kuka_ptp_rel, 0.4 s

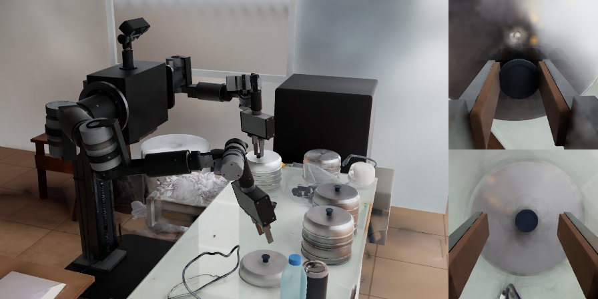R joints -3 51 15 -52 91 82 -33, 698 -500 127, 23 24 -94, 71 -71 0, 44. L joints -3 102 146 66 107 126 -135, 510 87 147, 5 9 -99, 88 -48 0, 23. Camera 1021 -1742 852, -32 88 -34, 94 34 0

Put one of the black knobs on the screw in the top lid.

R: GRIP(44.0)
L: PTP_REL {A1 -0.03, A2 0.03, A3 -0.06, A4 -0.04, A5 0.03, A6 0.06, A7 -0.04}
L: GRIP(17.3)
